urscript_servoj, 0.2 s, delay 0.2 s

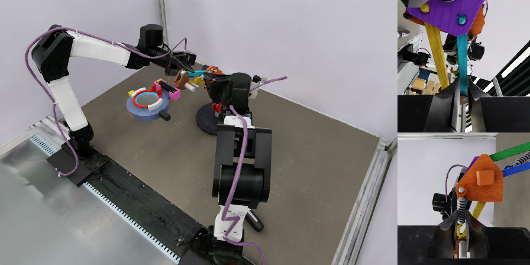R joints 30 86 50 34 -20 88, 352 3 283, 64 77 -5, -4 -4 -100, 12. L joints -15 90 59 18 67 -102, 315 46 300, 13 -99 -9, 42 -2 91, 11. Camera -230 -399 776, 54 42 -73, 60 -80 -1
servoj([0.5263, 1.4989, 0.8729, 0.5866, -0.3435, 1.5410]) # right
rq_move(219) # right
servoj([-0.2591, 1.5752, 1.0381, 0.3206, 1.1714, -1.7839]) # left
rq_move(222) # left

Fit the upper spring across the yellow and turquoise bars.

servoj([0.5316, 1.4695, 0.8368, 0.6021, -0.3595, 1.5349]) # right
rq_move(255) # right
servoj([-0.2625, 1.5785, 1.0420, 0.3169, 1.1738, -1.7803]) # left
rq_move(255) # left
